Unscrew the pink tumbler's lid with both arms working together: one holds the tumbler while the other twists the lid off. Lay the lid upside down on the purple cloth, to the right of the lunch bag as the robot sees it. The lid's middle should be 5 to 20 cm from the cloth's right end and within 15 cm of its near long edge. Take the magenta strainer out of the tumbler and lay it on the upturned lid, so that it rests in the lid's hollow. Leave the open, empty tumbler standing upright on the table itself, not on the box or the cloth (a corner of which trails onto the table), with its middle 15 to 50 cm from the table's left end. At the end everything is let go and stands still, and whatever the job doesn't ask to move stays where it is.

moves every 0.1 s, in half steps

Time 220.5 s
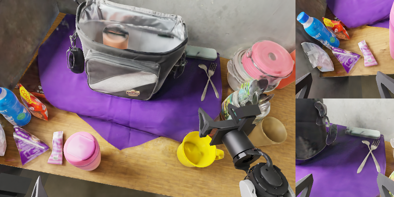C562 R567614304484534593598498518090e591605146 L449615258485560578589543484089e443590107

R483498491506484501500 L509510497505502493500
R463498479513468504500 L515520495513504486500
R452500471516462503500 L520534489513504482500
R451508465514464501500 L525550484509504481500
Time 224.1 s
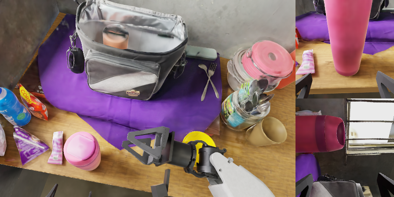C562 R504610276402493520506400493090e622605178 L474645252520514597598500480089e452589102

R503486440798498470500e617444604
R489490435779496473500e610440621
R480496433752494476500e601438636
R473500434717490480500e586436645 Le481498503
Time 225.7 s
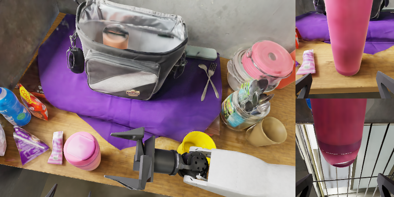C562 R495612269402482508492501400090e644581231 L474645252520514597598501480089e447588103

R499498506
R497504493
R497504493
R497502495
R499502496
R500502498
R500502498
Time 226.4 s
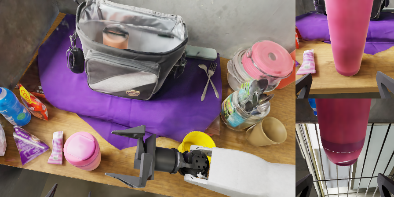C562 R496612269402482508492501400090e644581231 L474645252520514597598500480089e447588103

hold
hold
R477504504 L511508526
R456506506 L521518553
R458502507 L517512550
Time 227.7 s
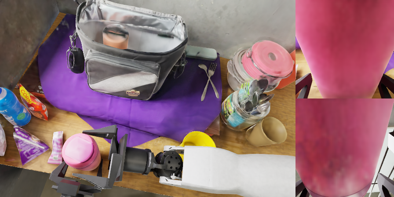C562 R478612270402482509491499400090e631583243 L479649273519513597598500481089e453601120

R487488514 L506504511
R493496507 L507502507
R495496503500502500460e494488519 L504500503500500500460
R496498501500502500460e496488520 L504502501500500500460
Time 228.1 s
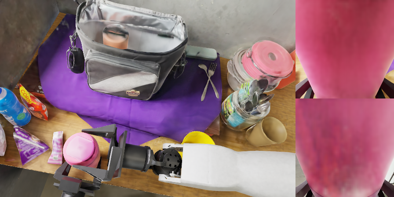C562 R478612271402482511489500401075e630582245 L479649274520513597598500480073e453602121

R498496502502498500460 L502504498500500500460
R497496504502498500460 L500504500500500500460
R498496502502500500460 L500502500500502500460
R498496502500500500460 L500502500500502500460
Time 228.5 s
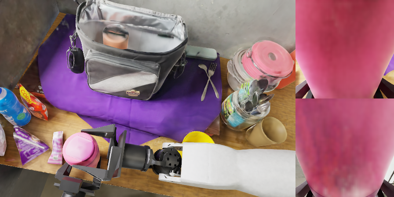C562 R478612271402483510490500401075e630581247 L480649274519513597598500480071e452602122

R498496500500484500490 L502502498500518500490
R500498498500470500490 L504502499500534500490
R498496500504462501490 L502502498500544502490
R498496502502464500490 L498502500499542504490
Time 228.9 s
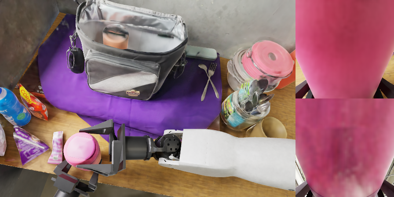C562 R478612271402483490510500400075e628578251 L481649274541512591591499459071e443601126

R496496499502464500490 L498502500499540504490
R496498501502464500490 L498500500500542502490
R494498499502462500490 L498500502500542502490
R494496499500462500490e459500525 L498500502502542502490
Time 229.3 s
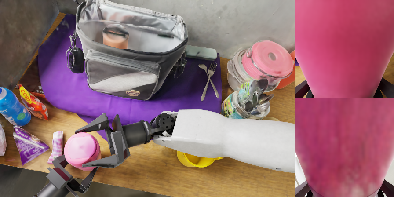C562 R479612271408483464536501407075e622576258 L482649273565513575575500434071e430599134

R494498501500464500490e455500524 L498500502502540502490
R494498499500466500490 L496500501502542502490
R492494499500480500490 L495500503502524502490
R491484504 L493500507502506502490
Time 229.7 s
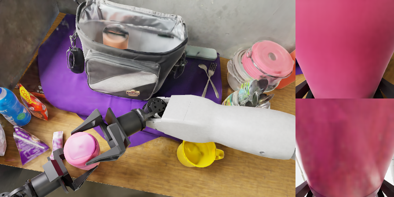C562 R478611271416483448553501415075e615575262 L481649274580513559559501420071e422598143

R496480499
R501484496 L505500497
R501482496 L507500497
R501482496 L505500497
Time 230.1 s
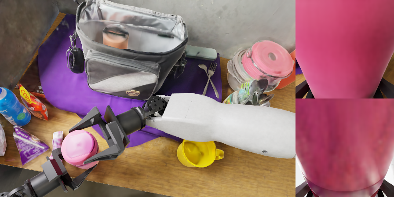C562 R478608271416483448553500415075e616575263 L481649274579513559560502420071e422598143

R501482496 L504500499
R502488500
R502492500
R500496502
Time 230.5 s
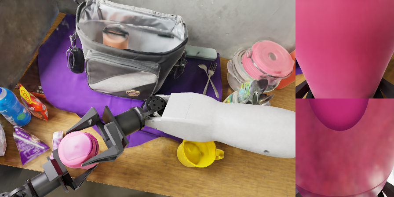C562 R477606269417482447554501416075e616574263 L481649274579513560560501420071e422598143

hold
Re503490509
Re503490507
R501496504
hold
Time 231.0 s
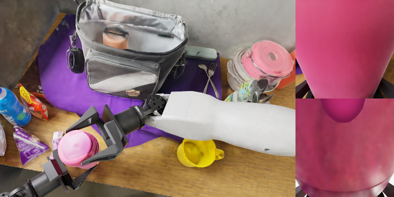C562 R477606270417483447554501416075e616573264 L481649274579513560560501420071e422598143

R501502496
R501504496
hold
hold
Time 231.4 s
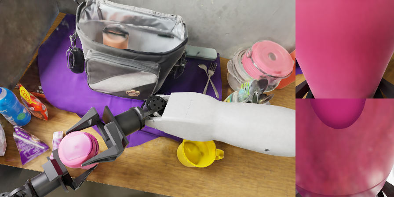C562 R477606269417483447554500416075e616573264 L481649274579513560560501420071e422598143

hold
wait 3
R517480509492510490490
R533460518483520483490
R560466529481522480490
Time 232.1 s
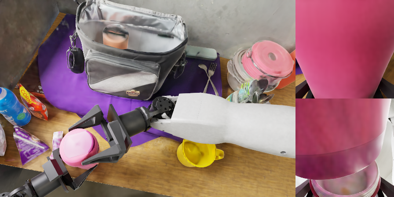C562 R480601271412485455546490412075e623570263 L481649274579513560560501420071e422598143

R574484542481520480490
R554500530488514488490
R552504528488514488490e552488471
R556502526484516485490e557486466
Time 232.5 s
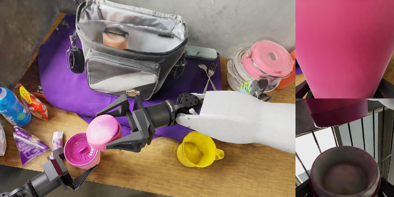C562 R491599279406490468534477409075e636564258 L481649274579513560560501420071e422598143

R550502517486514489490
R561516521486514485490
R565518532483518483490
R555510524486514487490
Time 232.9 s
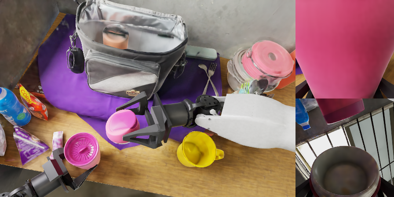C562 R502601284402497479521465409075e645560253 L481649274579513560560501420071e422598143

R557510524484516487490
R562514529481520482490
R544508516486512487490
R546508516486512487490
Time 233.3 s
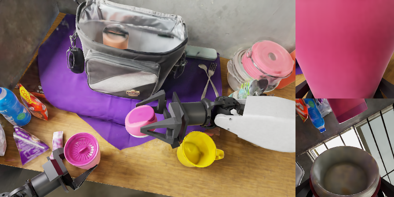C562 R512603289401505490507453412075e653555248 L481649274579513560560501420071e422598143

R550514525483518483490
R552514526479522480490e539478464
R553510522479522480490e539478462
R534510512445520488490
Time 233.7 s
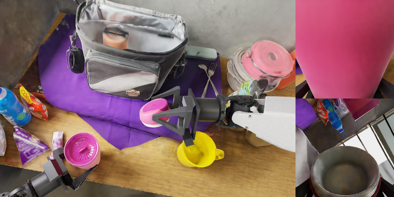C562 R521604295401516504487439422075e659551243 L481649274579513560560501420071e422598143

R515508495448510497490
R503506492436510503490
R495500493449508503490
R497502495438510503490
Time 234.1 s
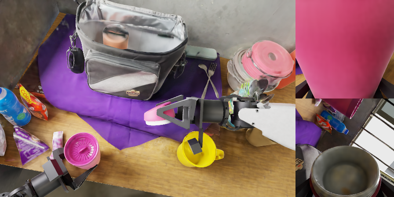C562 R523605295402518505482413455075e661550242 L481649274579513560560501420071e422598143

R497502493449506501490
R499502496441508502490
R499500496451508503490
R498500498444510504490e500514490
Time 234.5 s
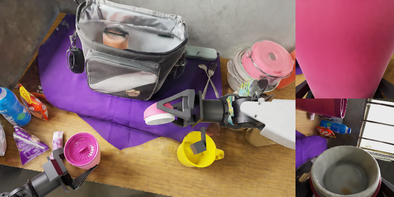C562 R523605295402519505481402493075e661551241 L481649274579513560560501420071e422598143

R497502493449508503490e500514490
R497504491440508503490
R499506486445506502490
R497500493442508504490
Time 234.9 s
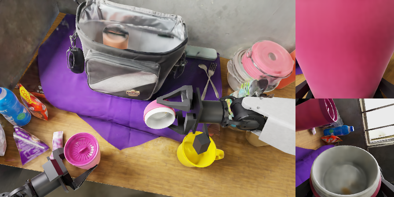C562 R523606294402519504483408534075e661552240 L481649274579513560560501420071e422598143

R499498496446508505490
R498498500444510504490
R498496502449510503490
R498496502443510502490
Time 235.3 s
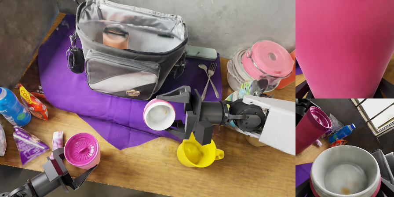C562 R522606294402519504489429570075e661552241 L481649274579513560560501420071e422598143

R498494502447508503490e499506494
R500496502442510504490e499510492
R500498500446512505490
R499512492439510501490
